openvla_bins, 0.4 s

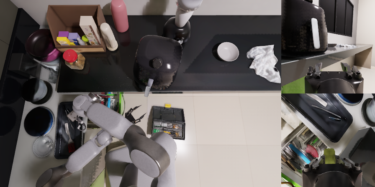R -337 65 851, -33 3 94, -64 -74 -20, 24. L 16 103 861, 81 -57 12, 58 78 -23, 57. Camera 863, 0 -22 -98

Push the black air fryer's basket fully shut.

57 168 153 86 101 181 0 128 128 128 128 128 128 167
